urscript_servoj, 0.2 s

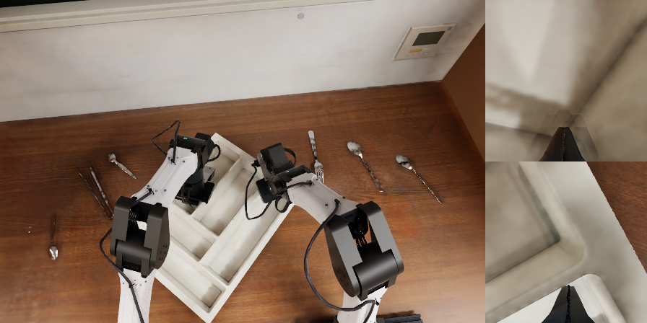R joints 18 112 69 -26 0 0, 409 -119 29, 33 11 -94, 30 -95 -1, 0. L joints -22 138 113 -79 -1 0, 377 106 24, -24 11 -96, -36 -93 -1, 0. Camera 59 -16 917, 45 -3 -89, -10 -99 -2
servoj([0.3055, 1.9513, 1.2096, -0.4599, -0.0029, -0.0047]) # right
rq_move(255) # right
servoj([-0.3793, 2.4018, 1.9706, -1.3856, -0.0222, -0.0038]) # left
rq_move(255) # left

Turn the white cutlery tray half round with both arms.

servoj([0.3073, 2.0838, 1.4077, -0.5188, 0.0153, 0.0087]) # right
servoj([-0.3693, 2.2948, 1.8387, -1.3300, -0.0110, -0.0181]) # left
